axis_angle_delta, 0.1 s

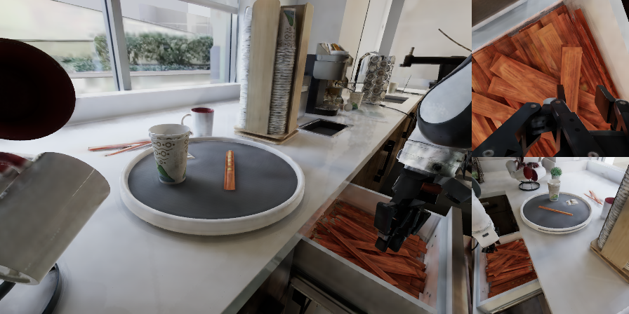R 304 -27 151, 12 25 -96, 67 69 26, 38. Camera 432 448 498, 41 -82 -40, -89 -46 4

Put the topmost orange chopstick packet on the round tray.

position: 0.6 -0.3 -1.1; rotation: -0.65 -0.73 0.20 0.4; gripper: 3.8
